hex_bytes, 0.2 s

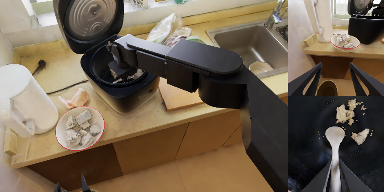R -72 624 505, -7 100 4, 78 3 62, 16. L -227 683 138, -33 24 91, 94 0 34, 70. Camera 773, 0 83 56, 100 0 0

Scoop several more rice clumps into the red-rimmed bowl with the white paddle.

7F68278077FB7F97B2FFF8008008008008008004BB
